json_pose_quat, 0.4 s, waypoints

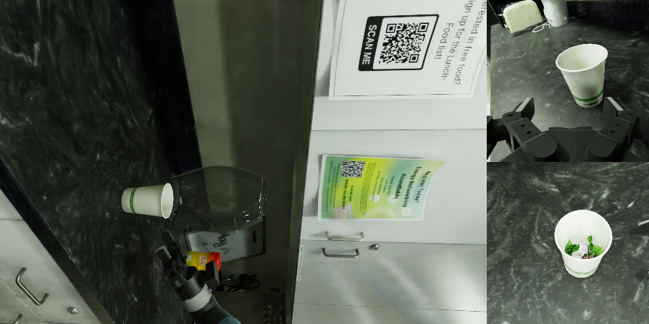R 529 -112 99, 49 77 -42, 76 -61 -22, 85. Camera 185 573 369, 67 -74 -9, 6 -7 100
{"arm": {"position": [0.529, -0.112, 0.099], "rotation": [0.316, -0.784, -0.311, -0.435], "gripper": 0.085}}

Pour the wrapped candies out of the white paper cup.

{"arm": {"position": [0.533, -0.132, 0.083], "rotation": [0.286, -0.757, -0.326, -0.489]}}
